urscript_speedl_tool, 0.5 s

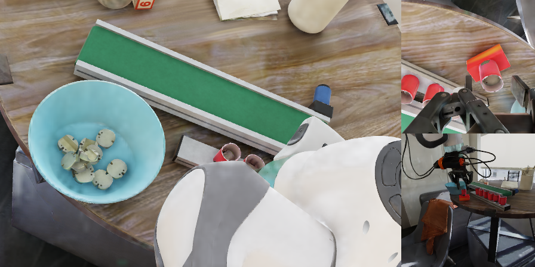R 232 636 228, -7 97 23, -96 0 -29, 54. Camera 711, 28 85 45, 95 -31 0

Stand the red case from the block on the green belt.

speedl(in_tool([0.000, 0.000, 0.026, 0.00, 0.00, 0.00]), a=5)
rq_move(101)
